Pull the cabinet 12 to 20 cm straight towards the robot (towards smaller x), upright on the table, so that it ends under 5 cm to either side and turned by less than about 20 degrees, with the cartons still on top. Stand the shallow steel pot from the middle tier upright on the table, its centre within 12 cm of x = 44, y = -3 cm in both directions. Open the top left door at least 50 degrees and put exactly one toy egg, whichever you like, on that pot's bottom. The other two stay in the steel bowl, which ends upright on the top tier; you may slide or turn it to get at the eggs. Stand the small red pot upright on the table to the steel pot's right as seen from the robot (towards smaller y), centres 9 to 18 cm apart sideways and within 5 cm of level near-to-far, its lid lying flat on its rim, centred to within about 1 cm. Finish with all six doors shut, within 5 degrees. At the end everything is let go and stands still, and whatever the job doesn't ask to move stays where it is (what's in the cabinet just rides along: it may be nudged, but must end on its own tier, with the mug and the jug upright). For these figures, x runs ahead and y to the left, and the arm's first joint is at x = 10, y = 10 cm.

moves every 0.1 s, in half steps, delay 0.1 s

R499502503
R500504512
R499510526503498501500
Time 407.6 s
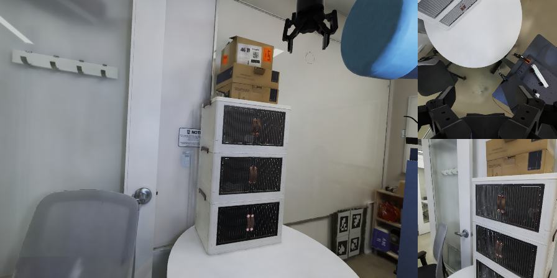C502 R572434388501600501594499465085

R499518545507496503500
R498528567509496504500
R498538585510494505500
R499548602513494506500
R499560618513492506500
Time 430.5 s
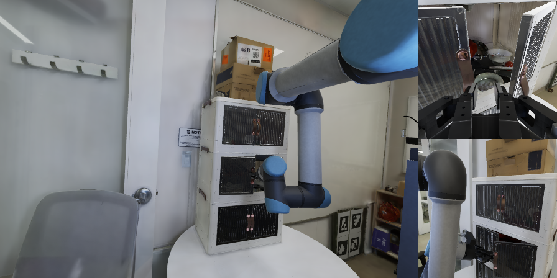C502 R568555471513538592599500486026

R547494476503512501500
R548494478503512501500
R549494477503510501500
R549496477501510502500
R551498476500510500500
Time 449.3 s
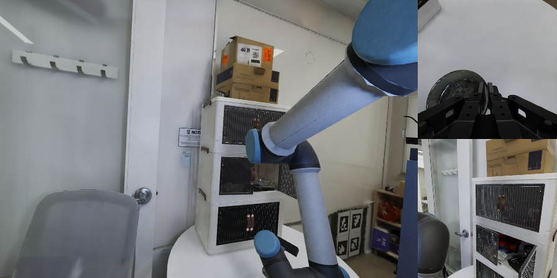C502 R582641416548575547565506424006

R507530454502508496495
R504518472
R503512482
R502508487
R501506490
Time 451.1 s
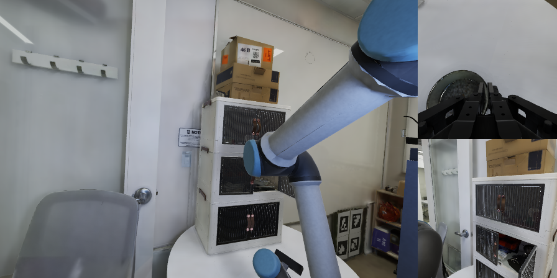C502 R583648409551573545562505421006

R500518500
R500516500
R500512500
R500508500
R500506500500500500519
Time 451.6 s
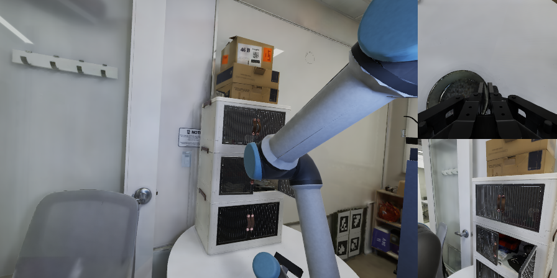C502 R583651409551573545562505421006

R500504500500500500519
R502502499500500500519
R502500499500500500519
R502500499500500500511
hold
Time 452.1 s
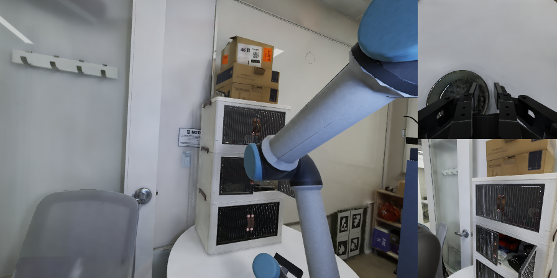C502 R583651409551573545562505421024

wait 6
R499488498
R497478499
R495468499500500500540
R492460498500500500540
R486458497500500500540
R482456494500500500540
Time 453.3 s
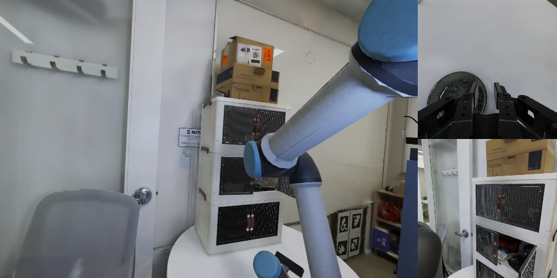C502 R583649407551573545561505421030

R481456493502500499540
R480456494502500499529
R484464496503500501516
R488474500503500501516
R490482503503500501507
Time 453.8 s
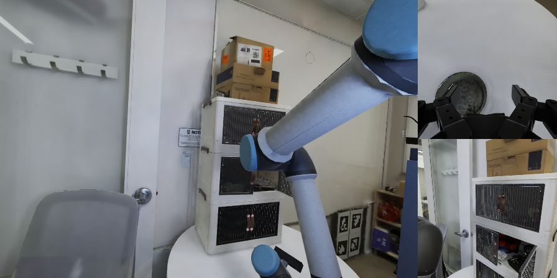C502 R581643405552573544561504421076

R494488506
R495492508
R495494508
R497494507
R498496504
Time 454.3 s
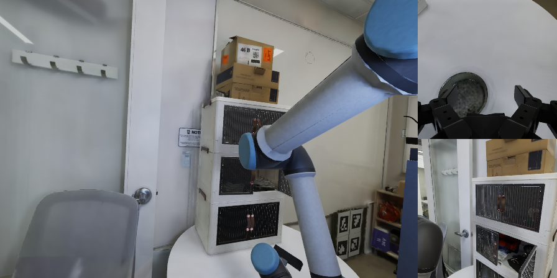C502 R581642405551573545561505421080

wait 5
R500498504
R501484521499496503500
R501462544499492505500
R503432573501484509500
R507400604503478512500
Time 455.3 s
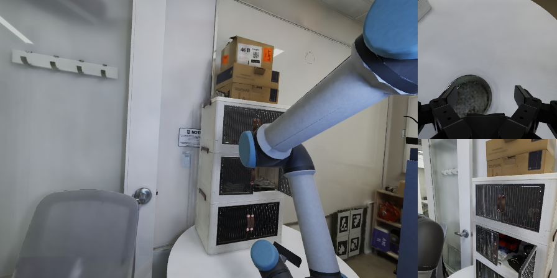C502 R580639408550573546563506422080

R513366630508470514500
R523330650513462511500
R537296660520456506500
R534334625516464504500
R545312625522462498500
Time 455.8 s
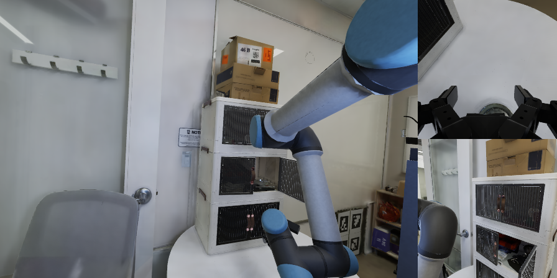C502 R582619427537574556573513434080

R556288623525458492500
R570254623532454483500
R558300596527462483500
R566284586530462477500
R570276572532462471500
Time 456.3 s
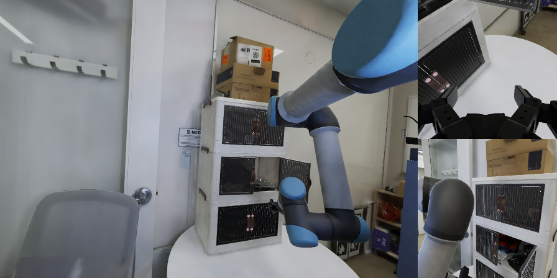C502 R590588445527564572586518453080

R575262562535462465500
R559312544527470472500
R557318533528472469500
R553334522525476468500
R547350516522480470500
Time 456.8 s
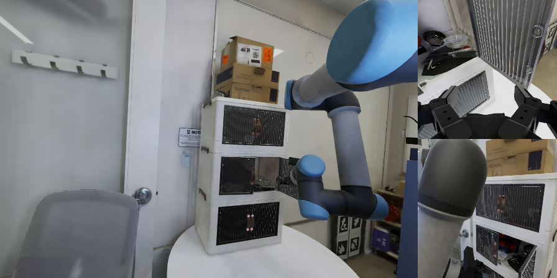C502 R600557454521548585595510471080

R537380510518484475500
R525418506513490483500
R515452502507494489500
R510476501503496493500
R505488501
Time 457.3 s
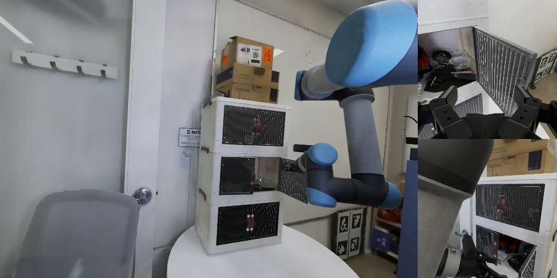C502 R604541455519538590598501479080

R503494501
hold
hold
hold
hold
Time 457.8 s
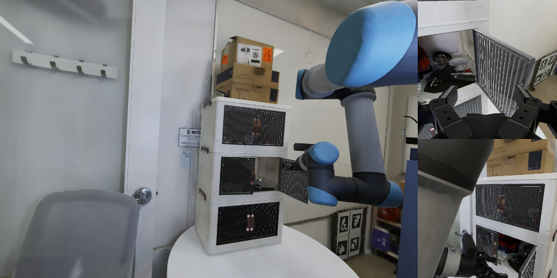C502 R605539456519538591598500480080

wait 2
R512502500
R523502500
R534502498
R543502497
R546502498
R547502497
R547502500
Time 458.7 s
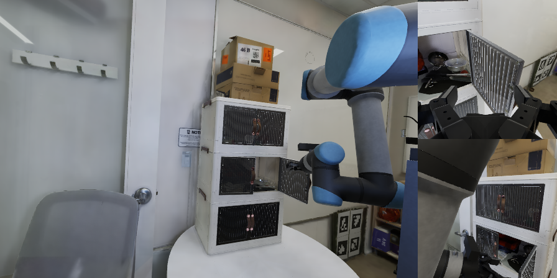C502 R610539456519537591598500480080

R545504505
R537504515
R530504526
R522502536
R514500543
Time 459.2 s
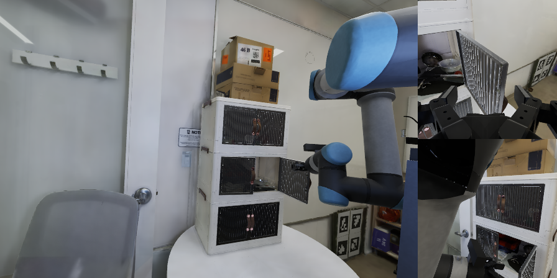C502 R616540457519538591598500480080

R510500548
R507500550
R495500543
R485500533
R474498518
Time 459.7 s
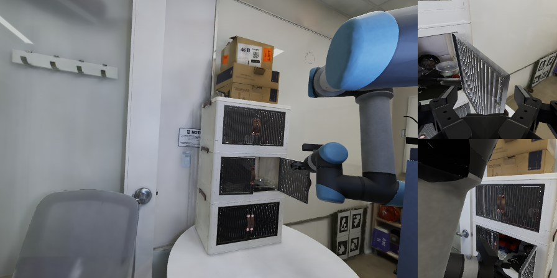C502 R618540463519538591598500480080

R464498506
R458498497
R455500492
R453500489
R452500487
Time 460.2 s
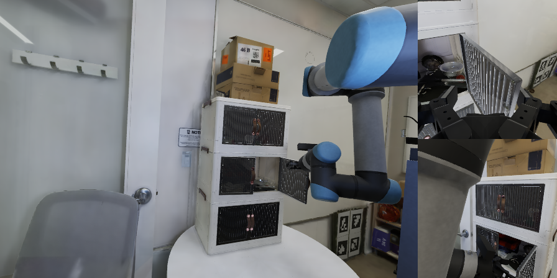C502 R613539465519538591598500480080

R451502488
R449504486
R448504487
R449506489
R449506489
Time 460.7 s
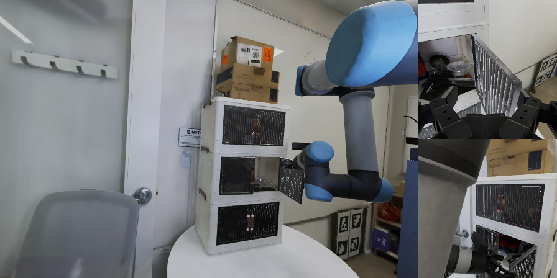C502 R606539463519537591598499480080

R450506491
R448506492
R447508494
R449508496
R448506499
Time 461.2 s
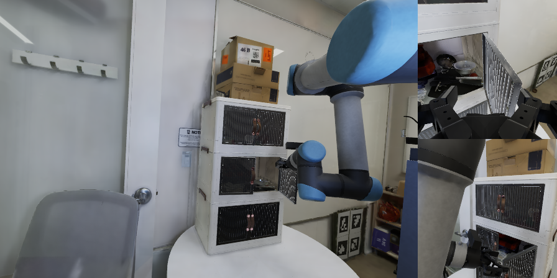C502 R599539462519537591598500480080

R449506501
R449506501
R449504505500498500500
R449502508501496502500
R450502510501492502500
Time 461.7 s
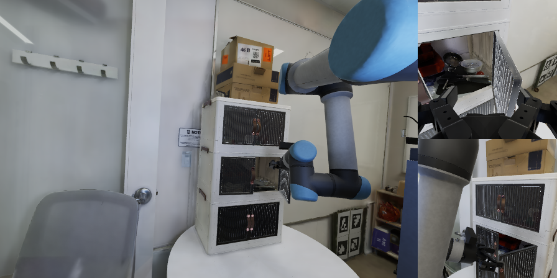C502 R591539462519538591598500480080

R449502512501490502500
R450500514500488500500
R449500517500486500500
R450500518500484500500
R451500520500482500500
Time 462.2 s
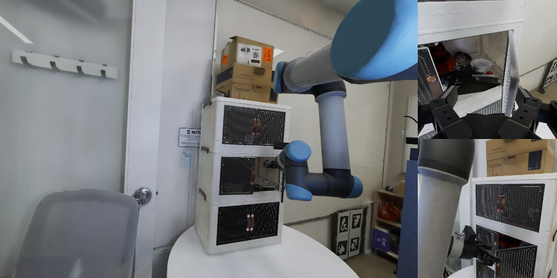C502 R584540464514538592599500485080

R451500523500482500500
R451500523500482500500
R452500525500480500500
R453498526500480500500
R454498528500480500500
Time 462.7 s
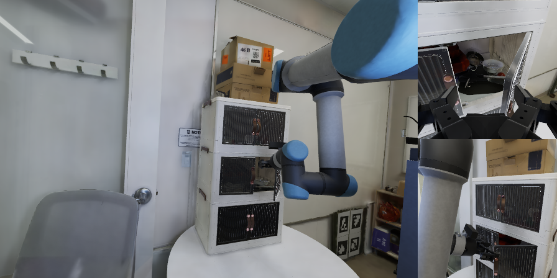C502 R578540467505538592600500494080

R456498531500480500500
R457498533502478499500
R458500535502478499500
R461500536502478499500
R464500536500480500500
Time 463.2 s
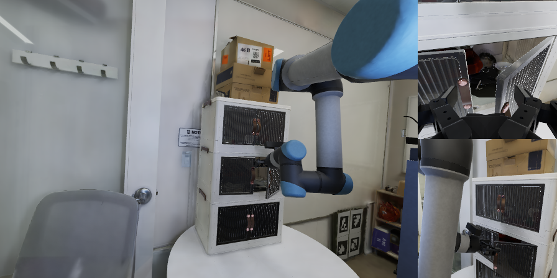C502 R571540472496538592600500505080

R473500528500484500500
R477498528501484502500
R480498529501486502500
R482498528501486502500
R484498528500486500500
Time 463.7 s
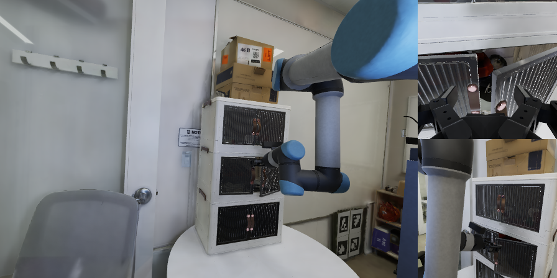C502 R567540476487538592599500514080

R486498527500488500500
R488500526500488500500
R490500525502490499500
R491500524502490499500
R492498521502490499500
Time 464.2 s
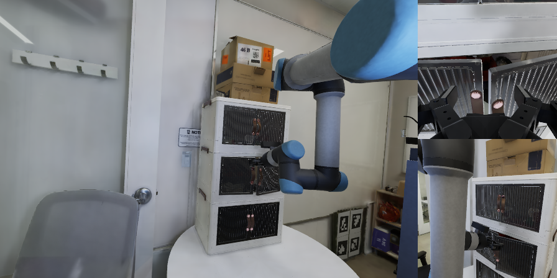C502 R565540480481538591598500520080

R493500519500492500500
R494500518500492500500
R493500516500492500500
R495500515500494500500
R495500515
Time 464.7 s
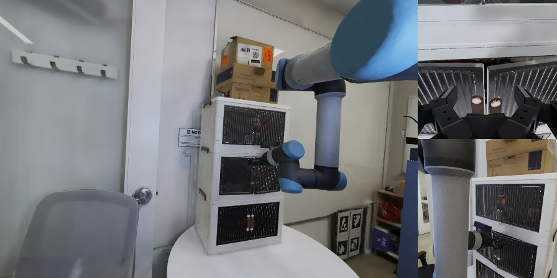C502 R564540482477538590597500525080

R497498514500494500500
R496498512
R496498512
R497498511
R497498511500496500500
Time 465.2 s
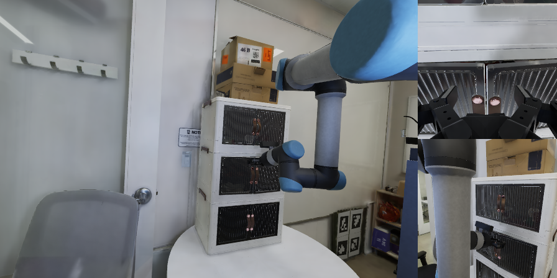C502 R563540484475538589596500527080

R497498511
R496498509502496499500
R496498509
R496498509502496499500
R496500509
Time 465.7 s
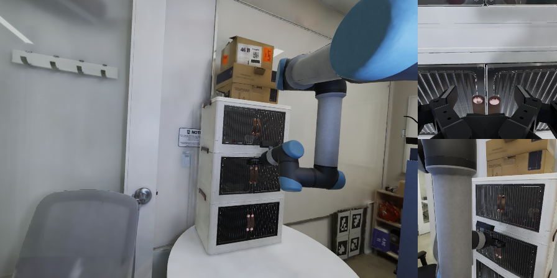C502 R563540485473538589596500529080

R496500509500496500500
R498502508
R499502505
R499500505
R499500503
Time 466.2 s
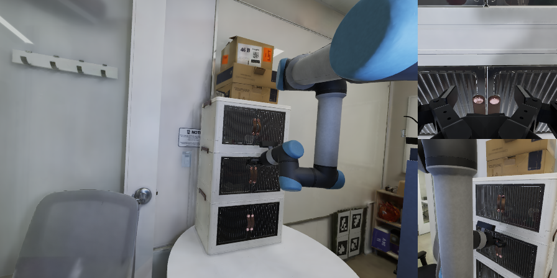C502 R562540486472538588595500531080

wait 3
R503474498504500502500
R512408481512500504500
R520320455521500508500
R525236422532500511500
R521272426527500509500
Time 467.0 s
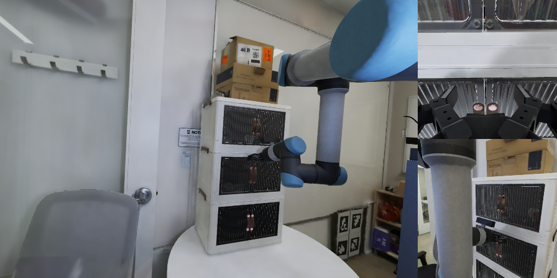C502 R563530484471534590595500531080

R518248402530500510500
R513258391530500510500
R509314410523500507500
R505348420520500506500
R503406447512500504500
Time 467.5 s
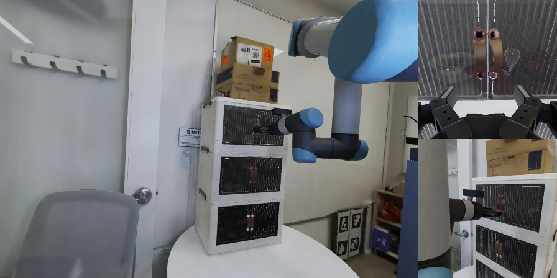C502 R566494471470518593595500531080

R500444465507500503500
R499470479
R500486488
R500494493
R500496496
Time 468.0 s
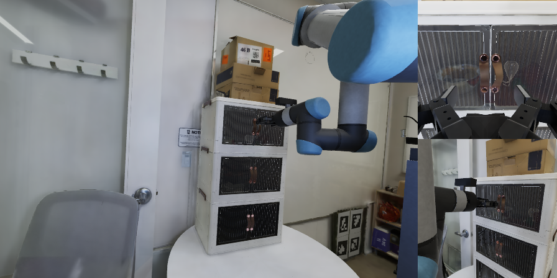C502 R566485466469514594595500531080

hold
hold
hold
hold
hold
R498504513500500500483
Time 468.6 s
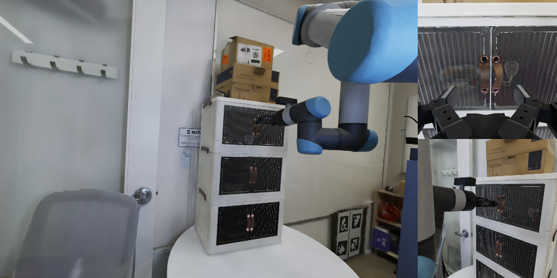C502 R566485466469514594595500531080

R497508523500500500483
R496510533500500500483
R496514540
R495518543500500500494
R495520545
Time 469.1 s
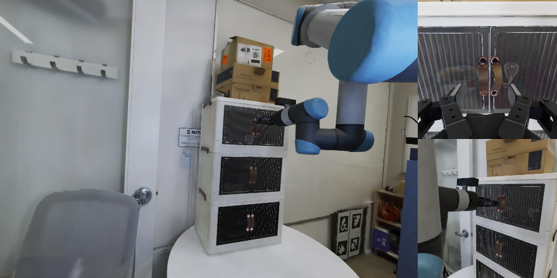C502 R566485469469514594595500531063

R495520545
R495520545
R495520545
R493520546
R492518545
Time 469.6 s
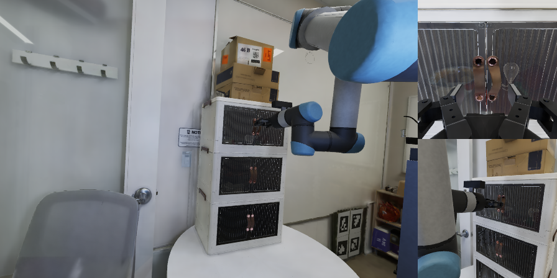C502 R566487476469513594595500531063

R489516544
R489514540
R489512535
R491510527
R492510521
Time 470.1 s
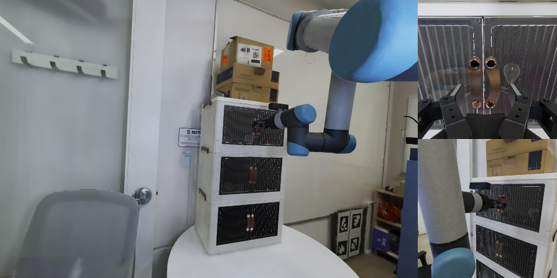C502 R565488482469513594595500531063

R494510513
R495510510
R496508505497500499460
R497508502497500499460
R497508502497500499460
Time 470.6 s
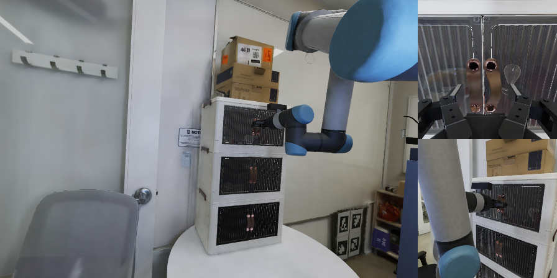C502 R564488484469513594595500531063

R498508501
R498506501500500500460
R498504501500500500460
R498504501500500500460
R498504501500500500460
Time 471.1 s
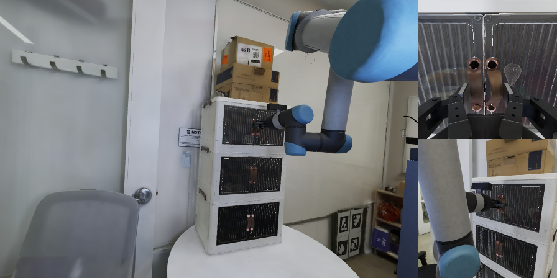C502 R564488484469514594595500531047

R498504501
R498504501
R500504500
R500504500
R502504492
R504504484
R507504477
R508504471
R509504469
R509504469
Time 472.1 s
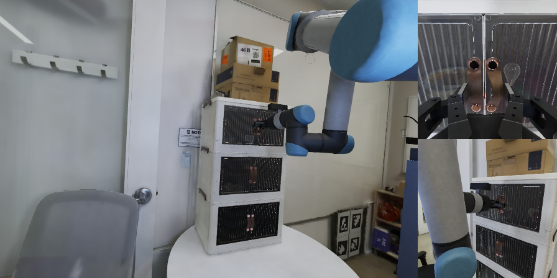C502 R564488482470513594595500531049

R507504473
R505504478497500499460
R503504486497500499516
R501504490497500499515
R500504493498498501514
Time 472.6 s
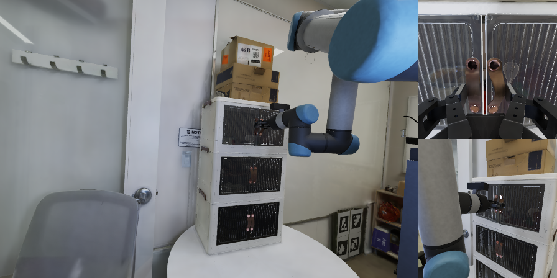C502 R565488479470513594595500530053

R500502496500498500514
R500502496500498500513
hold
hold
hold
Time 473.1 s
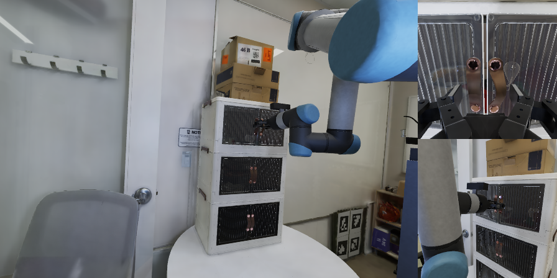C502 R565488478469514594595500531067

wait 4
R502502492500502500500
R503502482
R495500480500510500500
R486500478500516500500
R478498483500520500500
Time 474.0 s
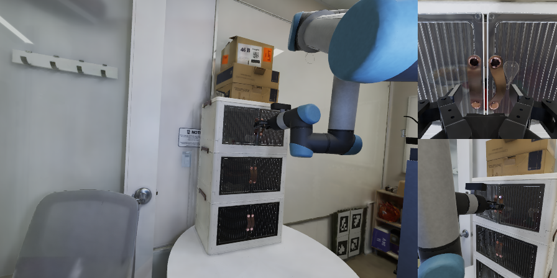C502 R565489476470514595595500530067

R470498485500522500500
R472498496500518500500
R477498505500514500500
R485496509500508500500
R488496512
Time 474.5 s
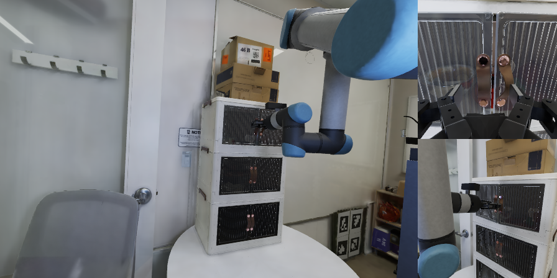C502 R562489475480514597598499521067

R492496510
R495496508
R496496505501500502460
R498496504501500502460
R497496502501500502460
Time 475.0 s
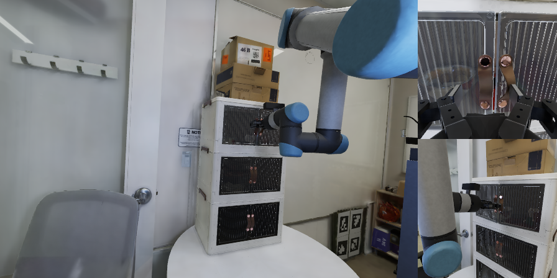C502 R561489476481514597598500519067

hold
R498498501500500500460
R500500500500500500461
R500500500500500500473
R500500500500500500473
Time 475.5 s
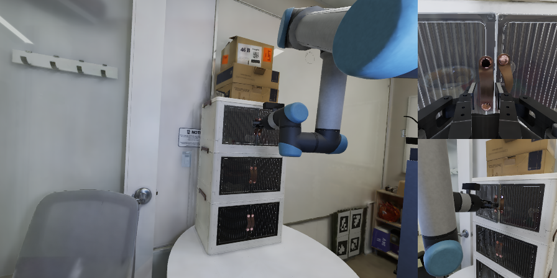C502 R561489476481514597598500519023

R500500500500500500480
R500500500500500500480
R500500500500500500480
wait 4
R500500488500504500490
R499498479500510500490
R500498469500514500490
R500498462500518500490
R498498459500518500490
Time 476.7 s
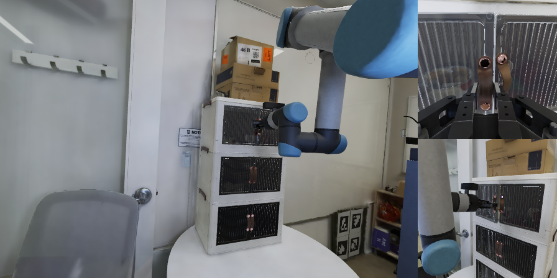C502 R561489475484514598599500516020

R498498459500518500490
R498498466500514500490
R497498469500514500490
R496498470500514500490
R497498472500512500490
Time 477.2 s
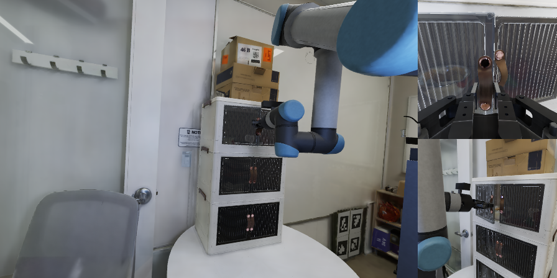C502 R561489470493514599600500507020

R495498473500512500490
R495498473500512500490
R494498475500510500490
R495498477500510500490
R494498478500508500490
